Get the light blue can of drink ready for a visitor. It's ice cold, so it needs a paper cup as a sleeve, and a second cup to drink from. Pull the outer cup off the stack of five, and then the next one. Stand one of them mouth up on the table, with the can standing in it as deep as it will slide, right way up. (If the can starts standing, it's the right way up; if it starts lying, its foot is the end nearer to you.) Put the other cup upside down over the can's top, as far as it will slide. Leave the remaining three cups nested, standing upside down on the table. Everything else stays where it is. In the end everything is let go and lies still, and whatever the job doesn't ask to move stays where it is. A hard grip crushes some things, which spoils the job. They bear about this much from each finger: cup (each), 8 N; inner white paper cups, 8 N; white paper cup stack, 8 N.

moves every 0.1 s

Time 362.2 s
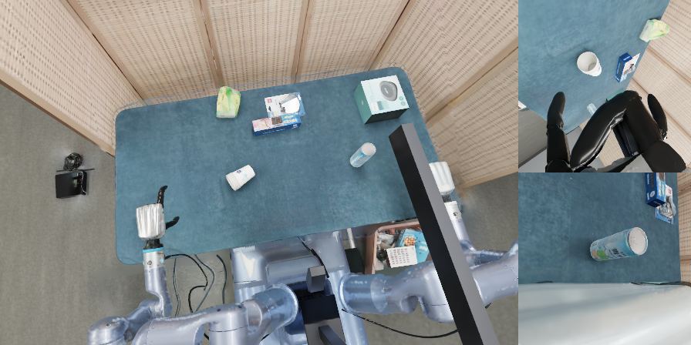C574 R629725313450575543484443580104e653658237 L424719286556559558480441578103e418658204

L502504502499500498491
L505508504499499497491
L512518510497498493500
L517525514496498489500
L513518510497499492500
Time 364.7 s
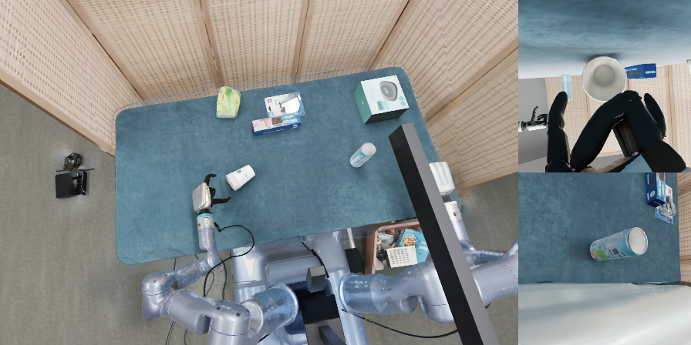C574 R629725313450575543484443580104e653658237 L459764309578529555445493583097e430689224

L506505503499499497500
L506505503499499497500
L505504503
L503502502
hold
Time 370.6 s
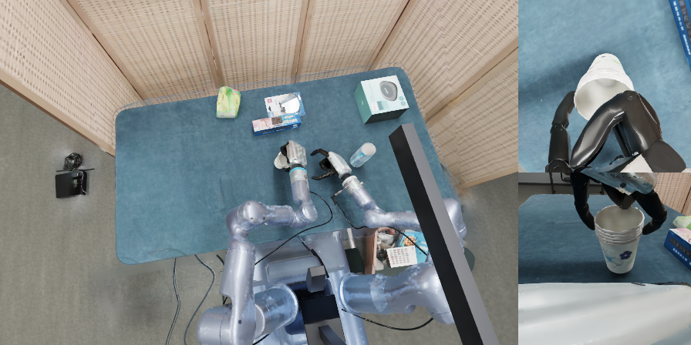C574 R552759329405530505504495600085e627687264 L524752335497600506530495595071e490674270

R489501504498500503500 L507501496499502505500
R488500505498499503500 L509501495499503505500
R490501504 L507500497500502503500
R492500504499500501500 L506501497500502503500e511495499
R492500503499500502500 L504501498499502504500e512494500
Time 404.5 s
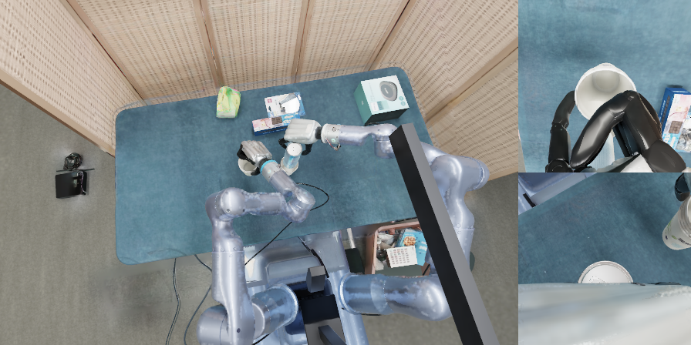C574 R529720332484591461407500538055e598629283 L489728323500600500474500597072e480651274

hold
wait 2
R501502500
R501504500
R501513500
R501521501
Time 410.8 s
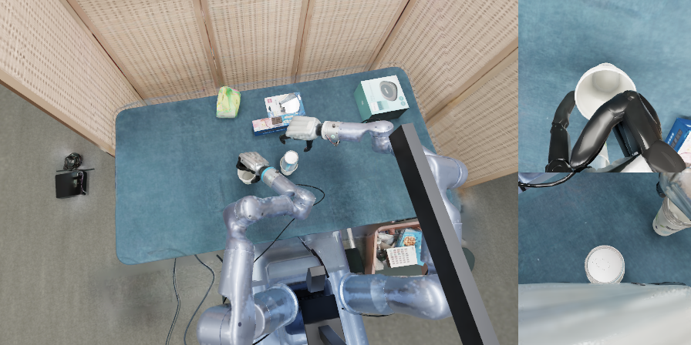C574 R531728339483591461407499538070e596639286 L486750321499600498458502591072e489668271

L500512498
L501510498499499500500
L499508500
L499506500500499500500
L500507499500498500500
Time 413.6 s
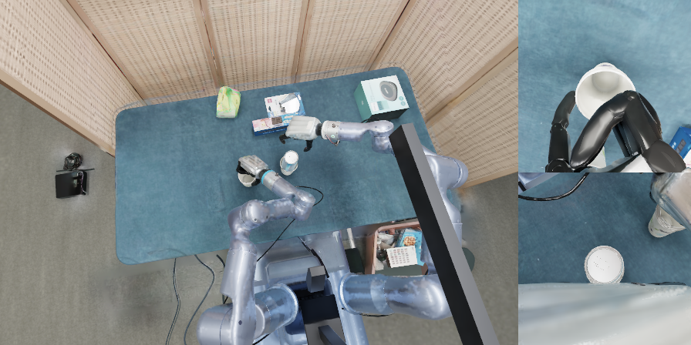C574 R531728339483591461407499538070e596639286 L486756320500600500455500589073e491673270

hold
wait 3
R501498501501500501500 L500497500
R502497502501500502500 L500493500
R505492505502500505500 L502487501500500497500
R507488507503499507500 L503483502500499494500
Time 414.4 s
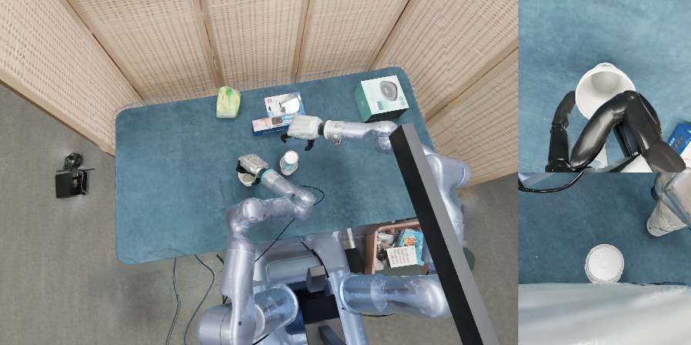C574 R532726340480591463407495537070e599640286 L487752320503600499455502589073e488669271

R510484509504499509500 L502482505499498490500
R510483509505498510500 L503484506498497486500
R510483507505499511500 L505486506498497483500
R510483506505499511500 L506488505498497481500
R509484503505499511500 L506489504498497480500
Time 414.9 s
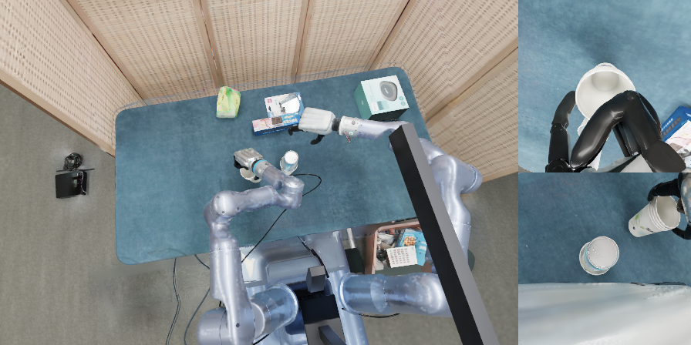C574 R537718343466589471409476533070e607644285 L489745322530595496453518587073e474660273

R509485503505499511500 L506488504498496480500
R508487500504498511500 L507488503498496480500
R508487500505498511500 L508488502498497480500
R507487497505498511500 L508488501497497480500
R506488496505499511500 L508488500497497480500
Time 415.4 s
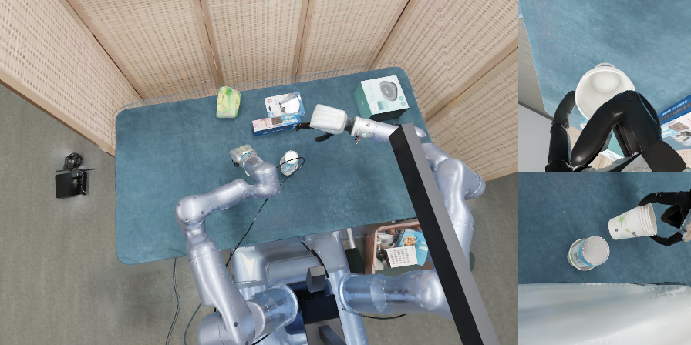C574 R541711343451584477414457526070e614651284 L493739323561579495458537583073e456655268

R505489494505499511500 L509487499498496480500
R505489493505498511500 L509487497498496480500
R505490491505498511500 L509487496498497480500
R505490490505499511500 L509487496498497480500
R504491488504499511500 L510486495498497480500
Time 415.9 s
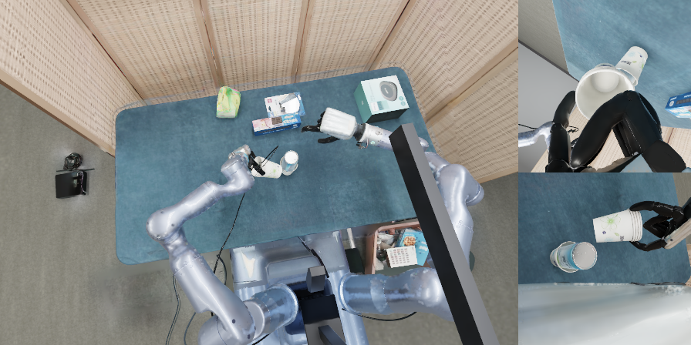C574 R543706339437576483422440519070e619658281 L497732321584554496470554579073e443655260

R504492486504498512500 L511486494498496480500
R503493485505498511500 L511486493497496480500
R503493484505499511500 L511485492497497480500
R502493482505498511500 L511484491498496480500
R501495480505498511500 L511485490498496480500
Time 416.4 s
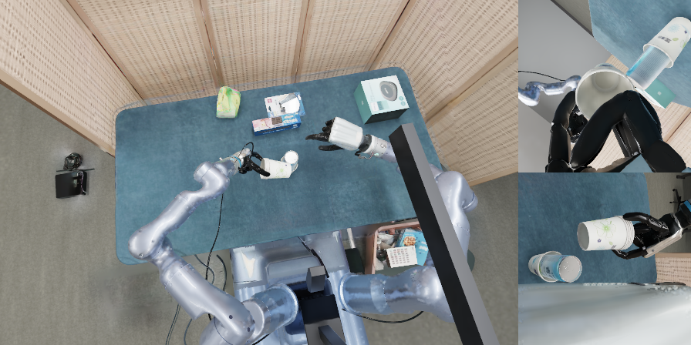C574 R544702330425564487435425510070e621667279 L502725317597522499486565574073e433660251

R501495479505499511500 L512485488498496480500
R500495477504498511500 L513484488497496479500
R499496474504498511500 L513484487497497480500
R499497474505498511500 L513484487497496480500
R499498474504498511500 L513485486498496481500e495527476
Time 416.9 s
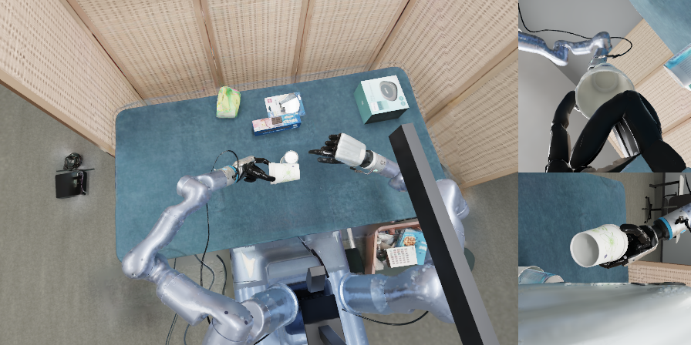C574 R543700319415552489447415501071e622675275 L508718311600492504503570571073e428668241

R499499478504499509500 L511487487498497483500e497525478
R500499482503499507500 L509489489499498487500
R500498485502499506500 L507490492499498490500
R500499488502500505500 L506492494499498492500
R500500491501500504500 L505494496499499493500
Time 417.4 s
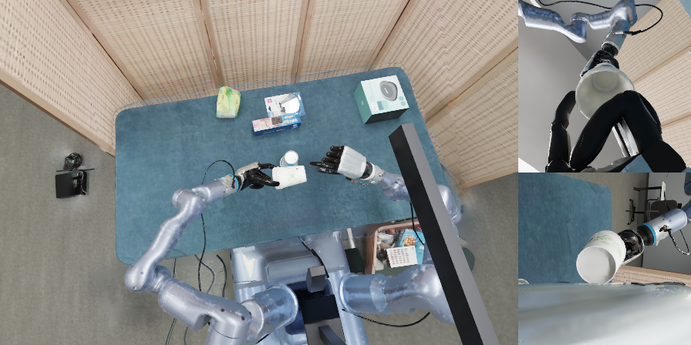C574 R542700310410542490458409496071e621682273 L512713305595470508516570569073e426677233

R500500492501500503500 L504495496500499494500
R500499493502500503500 L503495496500499495500
R500499495 L502497497500499497500
R500500495 L503496498500499496500
R500500494501500502500 L504496497500499495500
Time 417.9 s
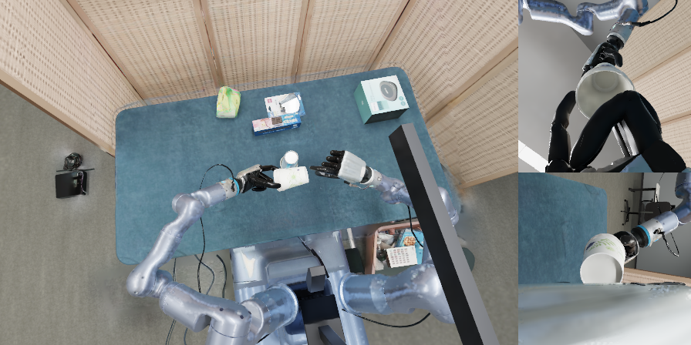C574 R542700307409539490461408494071e621684272 L513711303593463509520569569073e427680230

R501500495 L503496498499499496500
R501500498 L501497500
hold
hold
hold
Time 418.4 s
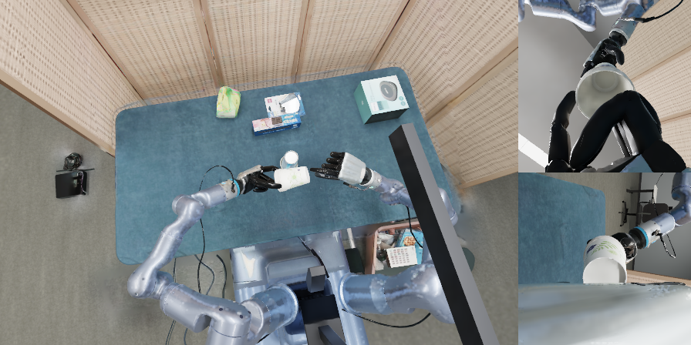C574 R542700306408538489462408493071e620685272 L514711303592461510522569569073e427681229

R493503499500501500489
R487506498500501500489
R485507497
R491504498
R492503499
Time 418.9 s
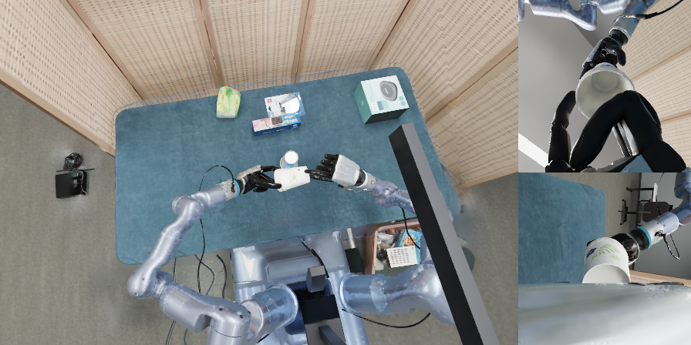C574 R538702305408538490462408494067e618686272 L514711303592461510522569569073e427681229

R492503499
R491503499
R492503499
R492503499
R492503500
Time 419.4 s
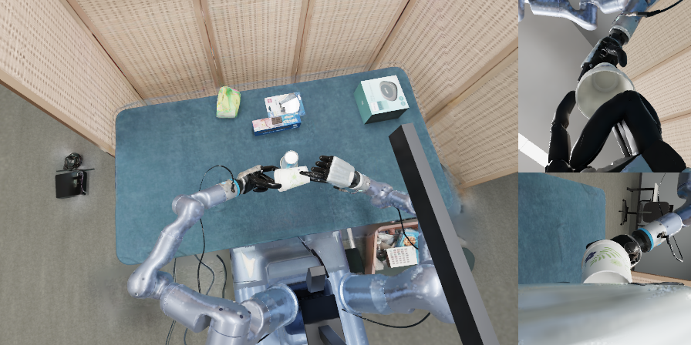C574 R534704305408538490462408494067e616688272 L514711303592461510522569569073e427681229

R494502500
R497500501
hold
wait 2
R499499501501500500487
R499498502501500500487
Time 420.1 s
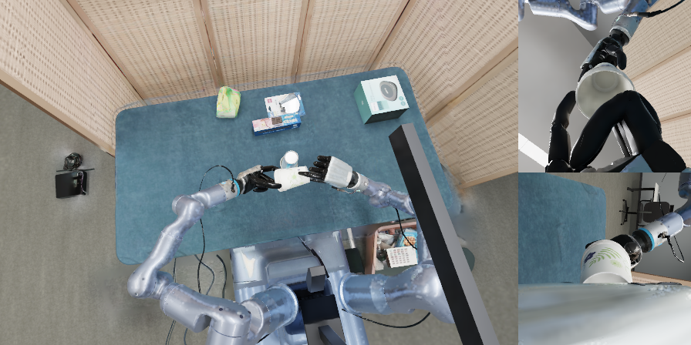C574 R533704305408538490462408493057e615688272 L514711303592461510522569569073e427681229

hold
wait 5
R503499500 L499501499
R505498500 L498502499
R511496501 L494503499
R516494502 L490504499
